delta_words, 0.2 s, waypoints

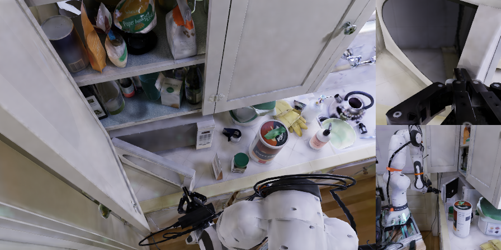R -11 1162 286, -40 30 87, 91 -2 42, 1. Camera 1314, 0 89 45, 100 0 0

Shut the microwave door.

R right 14 up 8 away 47 tipnear 1 cw 4 tipleft 1
